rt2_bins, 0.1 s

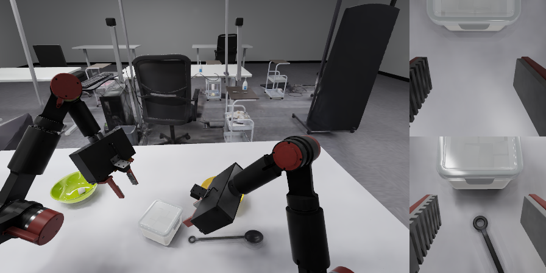R 431 32 123, 24 57 -79, 92 -38 0, 50. L 513 229 131, -15 -37 -92, -92 38 0, 49. Base. Camera 100 2 541, 86 0 -50, 0 -100 0

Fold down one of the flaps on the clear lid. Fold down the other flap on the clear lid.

0 128 126 132 130 127 127 75 130 133 133 125 128 130 73 128 128 128
